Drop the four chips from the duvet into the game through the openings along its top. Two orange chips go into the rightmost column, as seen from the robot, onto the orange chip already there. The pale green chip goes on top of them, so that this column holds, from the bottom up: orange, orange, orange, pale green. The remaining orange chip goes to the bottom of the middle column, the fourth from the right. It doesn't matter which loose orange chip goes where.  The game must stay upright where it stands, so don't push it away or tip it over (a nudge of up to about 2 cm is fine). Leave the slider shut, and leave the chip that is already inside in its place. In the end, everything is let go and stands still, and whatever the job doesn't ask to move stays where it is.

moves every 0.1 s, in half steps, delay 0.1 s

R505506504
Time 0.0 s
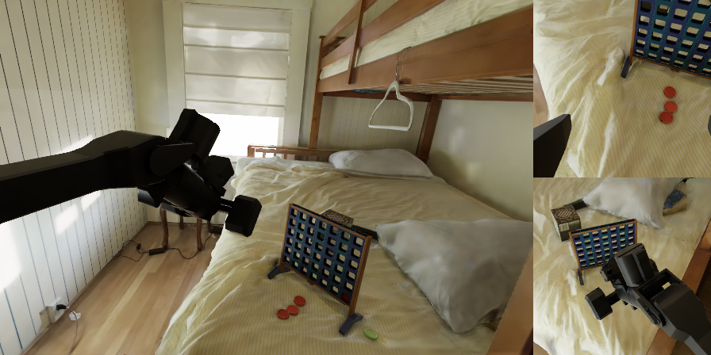C518 R483563369534567566589500454087

R521524517495504502500
R540552533487508505500
R558578546483510507500
R573602547480512508500
R580622546478512509500
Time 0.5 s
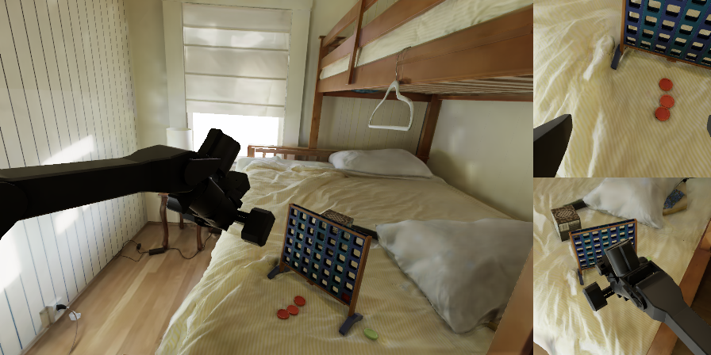C518 R494579377535576555586498449086

R579642539475514510500
R575650528475514510500
R571652515477514511500
R561644503480512510500
R546624496484510510500
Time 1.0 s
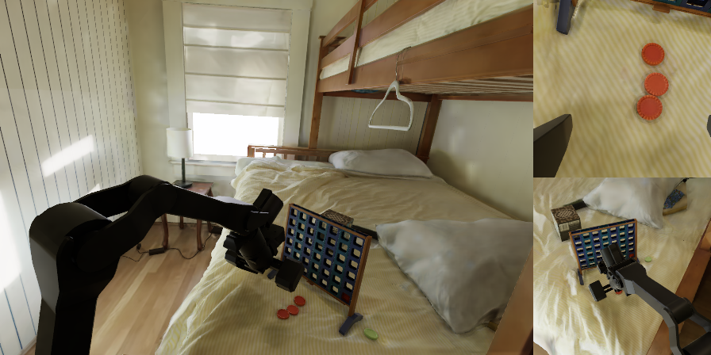C518 R512616381532588534580494440086

R532598493488508507500
R518558495492504503500
R508522497
hold
R504496502
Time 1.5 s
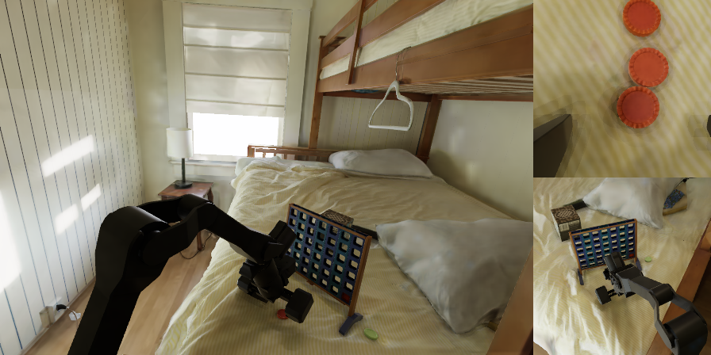C518 R516630379530591527578493438086

hold
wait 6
R502506501500500500460
R504516502500500500460
R505518503500500500474
R505520503
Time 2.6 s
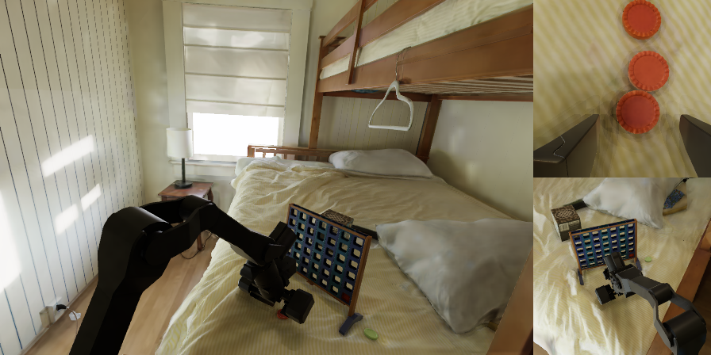C518 R516632380531591527578492438035

R505520503499500502511
R505518504
R505512504
R503510504
R501506503500500500488
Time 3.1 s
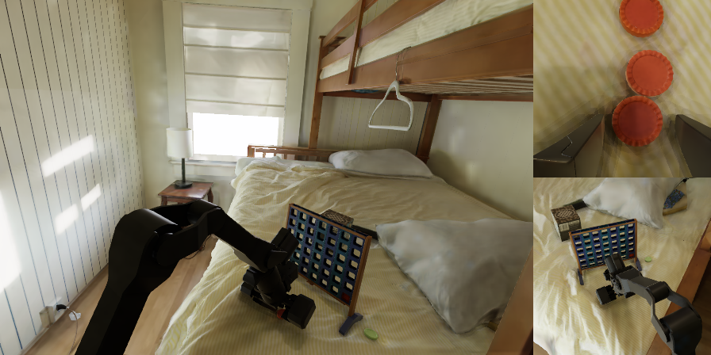C518 R518635381531591527578493437045

R499506502500500500488
R498506499500500500484
R503504495498500499491
R502504496499500502493
R502504496499500502495
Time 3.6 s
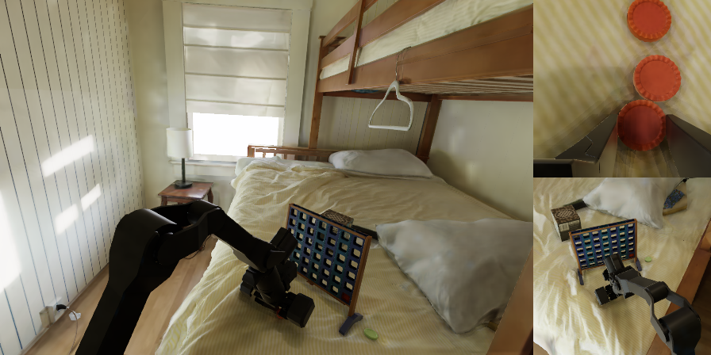C518 R517635382530591528578493438028

R499488497498500499495
R497470496500500500495
R503444504504502497505
R511422514507502495500
R521404526511490483500
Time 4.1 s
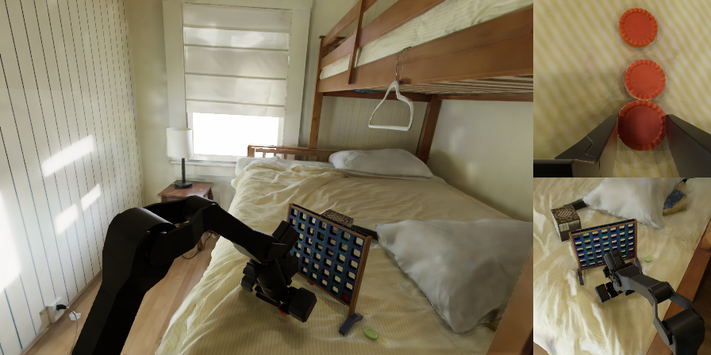C518 R519626382532590529577492437028

R526398533510478474500
R533396538507474468500
R536398540505474467500
R537400543505476467500
R538400541504476464500
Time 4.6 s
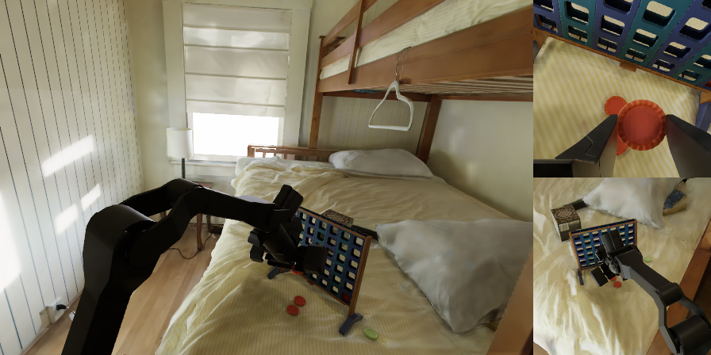C518 R527602392546578542585475453028

R535398542502478463500
R535402542502480463500
R530406535501482462500
R526414528499482462500
R513450515474466454500
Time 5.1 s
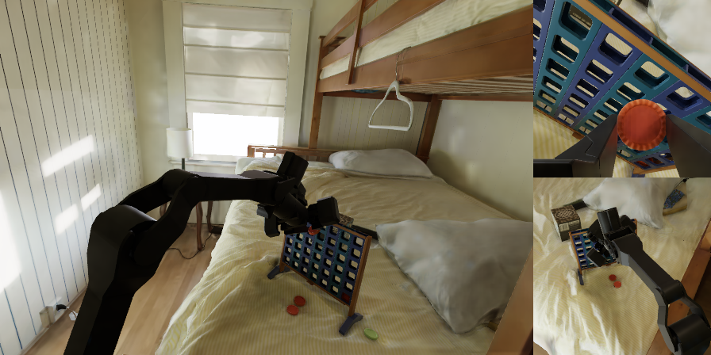C518 R536579402560561552580449468028

R505482504447450445500
R500500500433442441500
R499498502433442441500
R499498502433444441500
R499498502433444441500
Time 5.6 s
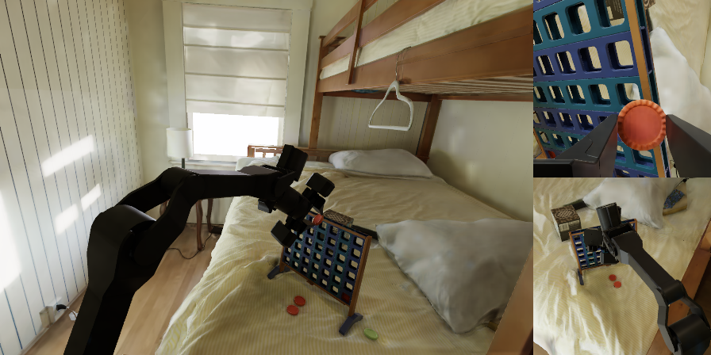C518 R536577403562558553544418537028

R497500501433442441500
R497496501433442441500
R500500500433444441500
R499496502435444442500
R497498501433442441500
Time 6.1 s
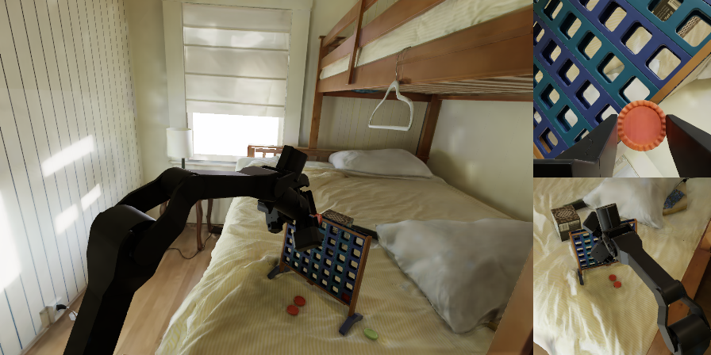C518 R536578402563557553475450583028

R500496500433442441500
R523480518450456456500
R542460541466470470500
R542458541480482481500
R532468531486486487500
